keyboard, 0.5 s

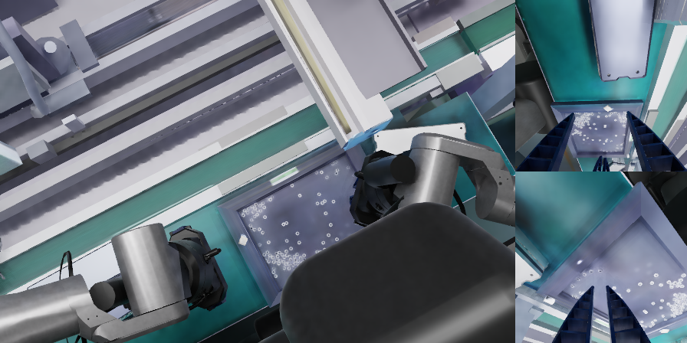R 167 1103 146, -17 98 7, -32 1 -95, 15. L -75 1051 22, 18 98 10, -47 0 88, 68. Camera 1145, 0 99 16, 100 0 0

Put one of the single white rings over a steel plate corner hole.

R> a20 f16 s8 e3 j1 x1
